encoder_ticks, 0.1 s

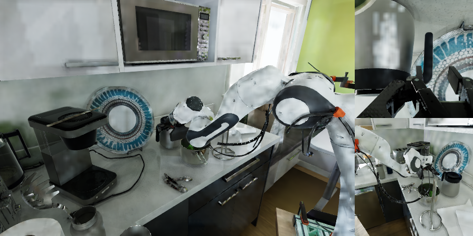R joints -1 25 -22 -104 -33 178 49, 772 -251 162, 67 -38 -64, 53 85 5, 41. Camera 320 515 574, 40 -84 -36, -90 -43 0
2040,2334,1797,864,1669,4074,2609,41

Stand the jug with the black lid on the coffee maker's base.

2058,2361,1771,891,1662,4087,2626,41
